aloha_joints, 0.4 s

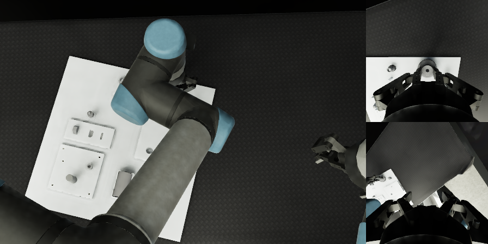R joints -204 -116 116 -89 -89 18, 331 -244 318, -1 2 -100, -67 -74 -1, 85. L joints -211 -60 101 -131 -90 -15, 592 52 45, 0 1 -100, -28 -96 -1, 31. Camera 246 34 1099, 24 -1 -97, -5 -100 0
[-3.686, -1.042, 1.756, -2.281, -1.567, -0.261, 0.36, -3.556, -2.028, 2.021, -1.548, -1.553, 0.323, 1.00]

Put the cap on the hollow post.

[-3.549, -1.137, 1.816, -2.252, -1.568, -0.124, 0.00, -3.556, -2.028, 2.021, -1.548, -1.553, 0.323, 1.00]
